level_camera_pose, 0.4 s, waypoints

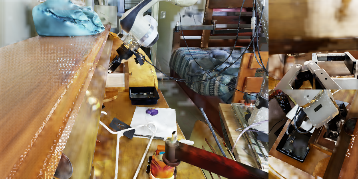R -140 303 949, -66 74 -7, 8 -3 -100, 49. Camera 512, 0 39 92, 100 0 0
R465576487434574493508497400049

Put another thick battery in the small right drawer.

R463578488434575495508500400008
